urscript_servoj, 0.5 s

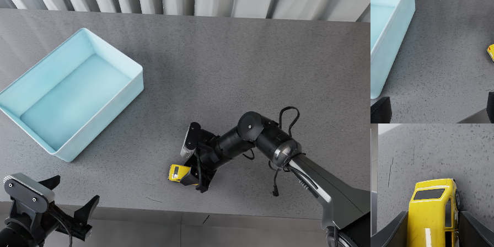R joints 28 115 -79 48 63 -67, 281 19 28, -22 62 -76, 90 -16 -40, 46. L joints 13 40 -34 -39 53 53, 207 243 152, 71 -32 -63, -41 -91 0, 88. Camera 112 22 686, 42 1 -91, 2 -100 0
servoj([0.4918, 2.0070, -1.3758, 0.8436, 1.0972, -1.1734]) # right
rq_move(136) # right
servoj([0.2255, 0.6986, -0.5940, -0.6835, 0.9321, 0.9284]) # left
rq_move(29) # left

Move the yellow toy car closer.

servoj([0.4909, 2.0139, -1.3526, 0.8828, 1.1528, -1.1794]) # right
rq_move(162) # right
rq_move(27) # left
